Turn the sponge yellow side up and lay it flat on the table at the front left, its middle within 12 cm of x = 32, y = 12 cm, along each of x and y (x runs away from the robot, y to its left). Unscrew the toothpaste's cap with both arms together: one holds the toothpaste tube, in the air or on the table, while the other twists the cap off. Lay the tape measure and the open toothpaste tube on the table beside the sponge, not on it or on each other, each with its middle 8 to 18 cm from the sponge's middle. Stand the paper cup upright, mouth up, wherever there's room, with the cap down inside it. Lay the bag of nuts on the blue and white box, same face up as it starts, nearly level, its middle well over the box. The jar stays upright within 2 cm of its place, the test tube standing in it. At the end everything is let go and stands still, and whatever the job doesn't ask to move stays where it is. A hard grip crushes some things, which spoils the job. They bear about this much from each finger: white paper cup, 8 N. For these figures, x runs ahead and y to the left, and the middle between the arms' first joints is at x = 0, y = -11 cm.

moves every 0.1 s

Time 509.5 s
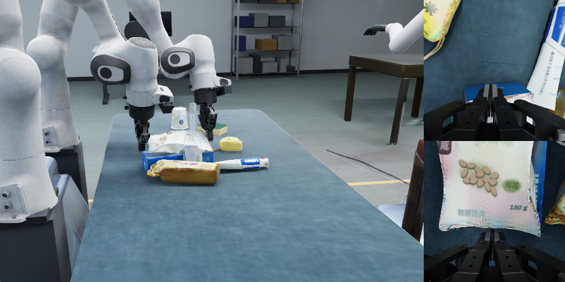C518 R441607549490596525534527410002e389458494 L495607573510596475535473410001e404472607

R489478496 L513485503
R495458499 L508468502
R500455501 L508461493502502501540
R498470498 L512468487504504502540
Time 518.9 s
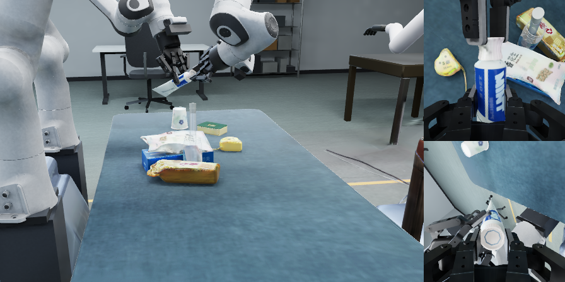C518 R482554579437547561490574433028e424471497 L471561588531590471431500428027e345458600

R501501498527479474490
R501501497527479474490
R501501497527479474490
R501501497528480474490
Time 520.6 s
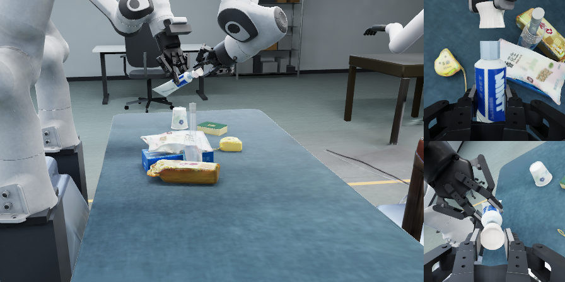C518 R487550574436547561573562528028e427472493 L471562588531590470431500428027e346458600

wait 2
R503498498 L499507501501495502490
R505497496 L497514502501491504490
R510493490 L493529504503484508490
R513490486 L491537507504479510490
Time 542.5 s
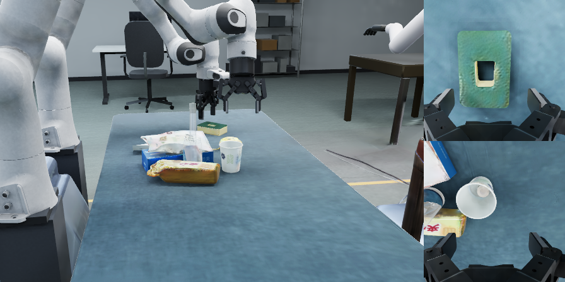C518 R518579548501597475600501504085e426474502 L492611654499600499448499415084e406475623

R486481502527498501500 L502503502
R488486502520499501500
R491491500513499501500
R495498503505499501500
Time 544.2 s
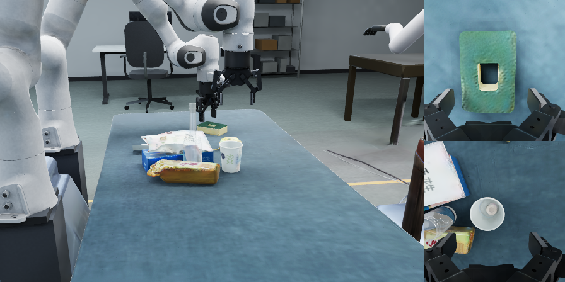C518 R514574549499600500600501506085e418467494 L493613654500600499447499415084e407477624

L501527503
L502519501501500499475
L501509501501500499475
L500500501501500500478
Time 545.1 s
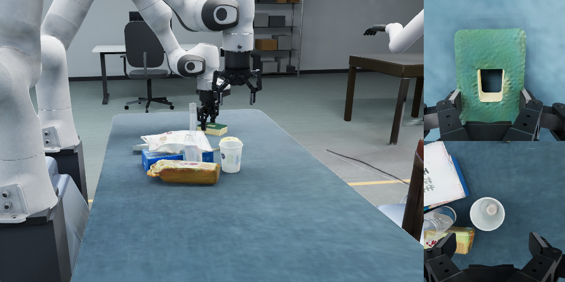C518 R514574549499600500600501506085e418467494 L493621655500600500447500415060e411481625

hold
hold
hold
hold
R500498506503503503500 L500491500
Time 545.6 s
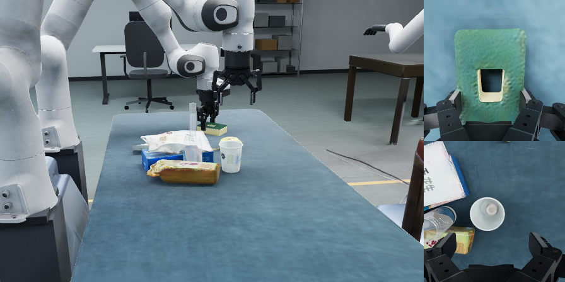C518 R514574549499600501600501505085e419467494 L493621655500600500447501415060e410480625

R499497512505505507500 L500481500
R498493525510508515500 L499465497496498501500
R498490533513510520500 L499456494492496502500
R499488538514512522500 L500455490484493502500
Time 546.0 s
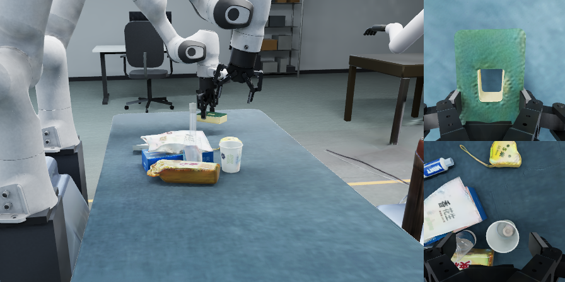C518 R513571560478596517597523494085e426472494 L493606654499600493451494413060e404475624

R499488537514512521500 L501459487480491502500
R497488538514512521500 L501465484475489502500
R497488537514512521500 L502466483474487502500
R498488536514512522500 L503464482473487501500
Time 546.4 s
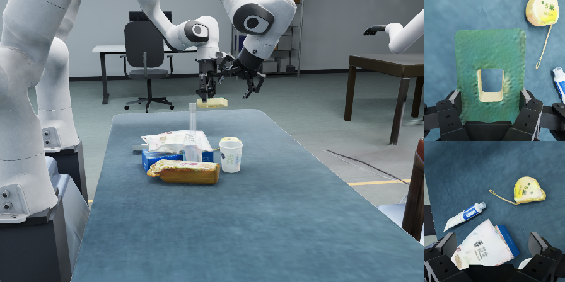C518 R511566575456580541583554484085e438482494 L493591647500592460468462413060e399473628

R499488537515512522500 L503463483474487501500
R499488537515512521500 L503463481473487501500
R498488537514512521500 L503462482473487502500
R497488537514512521500 L503463484473487502500
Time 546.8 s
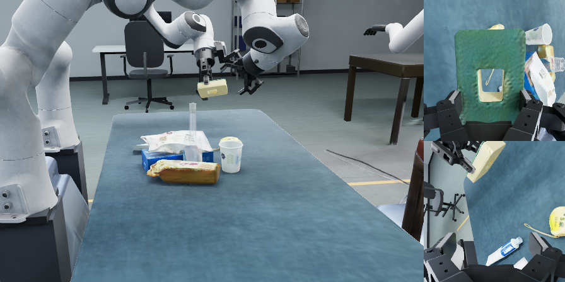C518 R511562588445556561562577484085e446491493 L493578641508574433484434426060e397473632

R498488538514512521500 L504463484474487502500
R499488537514513521500 L504463483474486501500
R499488537514513521500 L503462483474486501500
R498489536514513521500 L501462483474486501500
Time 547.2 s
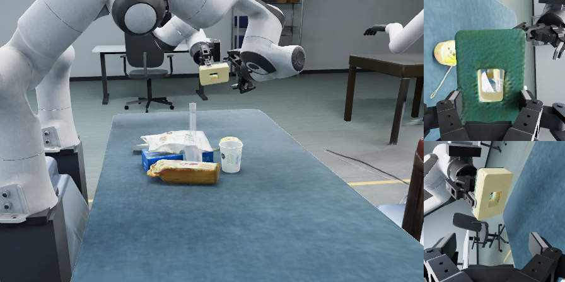C518 R510556605446520582528596495085e451499492 L494561634524540412501409459060e393472635

R499490536514513521500 L502462484475487501500
R499490535514513520500 L502471487481490500500
R499490535513513520500 L502480491487493500500
R499492527510510515500 L502490497494496500500
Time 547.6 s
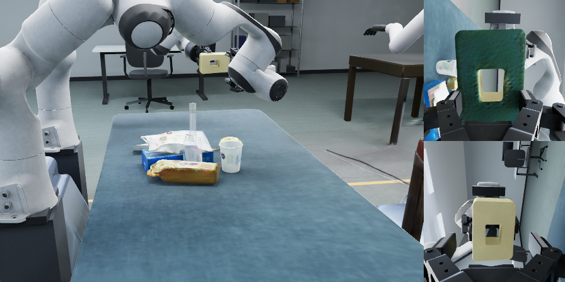C518 R509552619460489591499599512085e454504492 L495551629535519408507402483060e390470635

R500495518507507510500 L501495499
R502497507503504504500 L501498500
R501500502
hold
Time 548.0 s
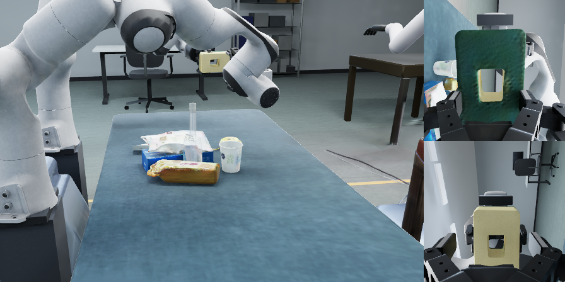C518 R509551622465482592494598516085e454505492 L495550629536518408507402483060e390470634

hold
hold
hold
hold
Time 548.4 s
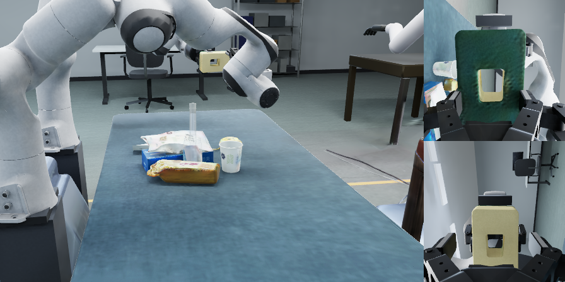C518 R509551622465483592494598516085e454505492 L495550629536518408507402483060e390470634

hold
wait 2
R497499507500499501500
R495498515
R490496528
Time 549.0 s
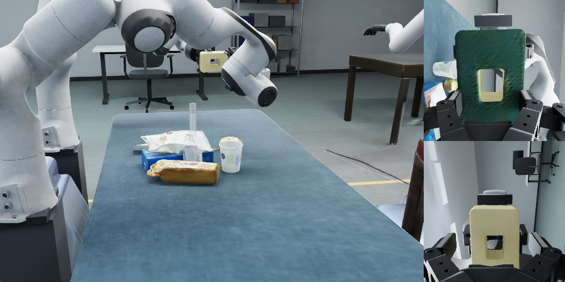C518 R507551626465482592493598516085e454505494 L495550629536518408506402483060e390470634

R489494534500500502500
R492496525500500502475
R498498512500500500475
R503499500500500500478
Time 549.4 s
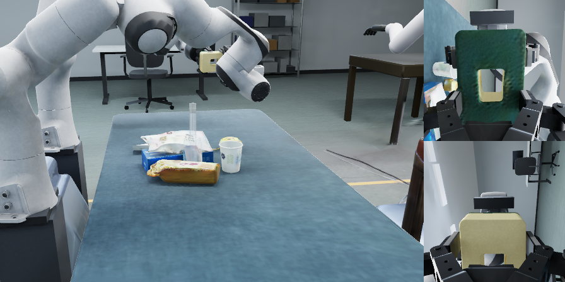C518 R504549635465482592492598516069e454506498 L495550629536518408506402483060e390470634

R502499499500500500487
R499500500
hold
hold
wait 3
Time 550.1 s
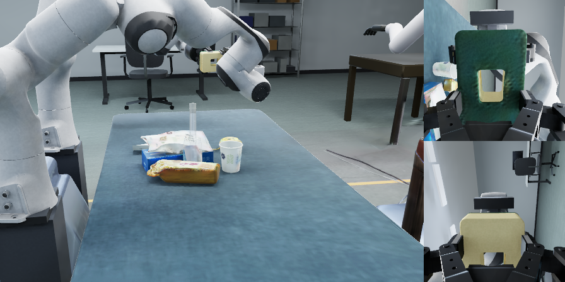C518 R504549635465483592492598516060e454506498 L495550629536518408506402484060e390470634

L500500500500501500525
L500500500500500500525
L500500501500500500523
L500499501500500500514
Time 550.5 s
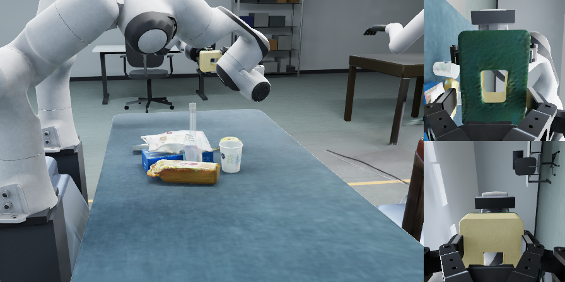C518 R504549635465482592492598516060e454506498 L495550629536518408506402483082e390470635

R502501495 L498498504500500500505
R504502491 L497498508
R504506483498500500500 L492497517
R502510479495500499500 L490495523
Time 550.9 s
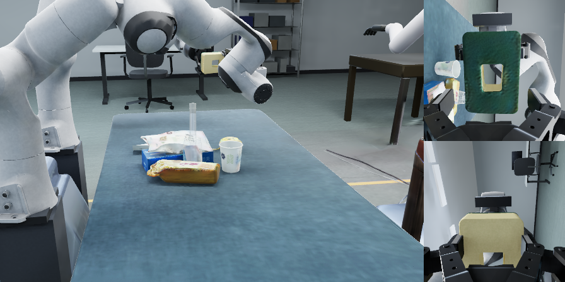C518 R506550631465483592492599515060e454506496 L494549632536518408506402483085e389470635

R486520487485501495500 L492496520
R472527496476501492500 L495497513
R462532504471502491500 L499500503
R464531503472502492500
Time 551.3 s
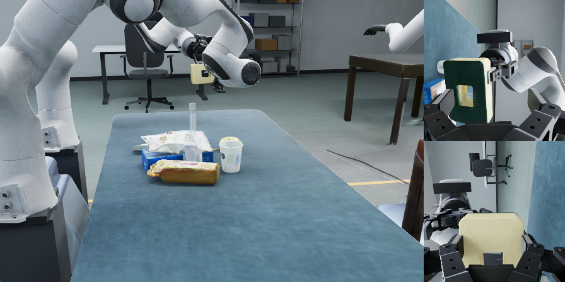C518 R496560628466513593501599486060e445492497 L491548638536518408506402483085e389471637

R469534499473503492500
R469535497473502492500
R468532499473502491500
R468532499472502491500
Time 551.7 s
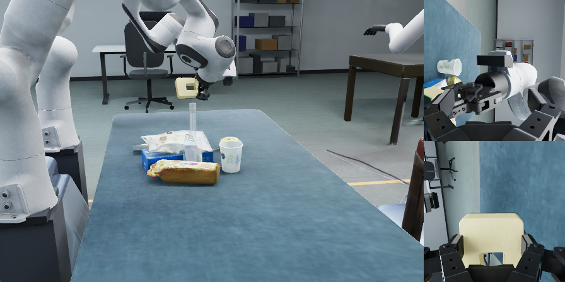C518 R481576628473556578513583445060e431479506 L491548638536518408506402483085e389471637

R469532498472503491500
R469533497472503492500
R470532497472503491500
R471532497472502491500
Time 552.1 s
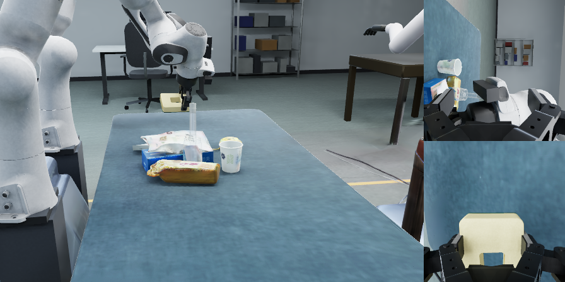C518 R468588627482582554518557420060e421476515 L491548638536518408506402483085e389471637

R471530497472503491500
R472530497472503491500
R474530497473502491500
R475530500474502491500
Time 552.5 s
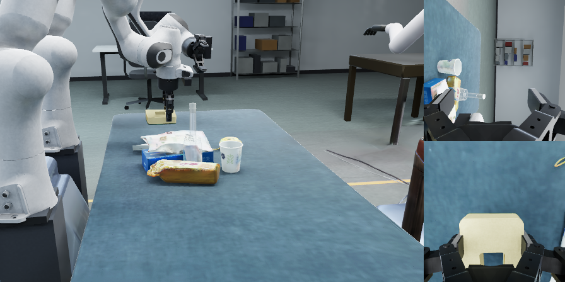C518 R453603625495599513521514403060e410478529 L491548638536518408506402483085e389471637

R485534500482502493500
R493536502490502495500
R502533500497501498500
R505527500
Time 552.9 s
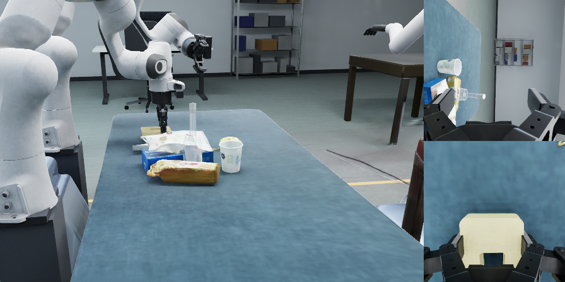C518 R449618625500600499520499402060e408486539 L491548638536518408506402483085e389471637

R502513503
R501506502
R501500503
R501498502
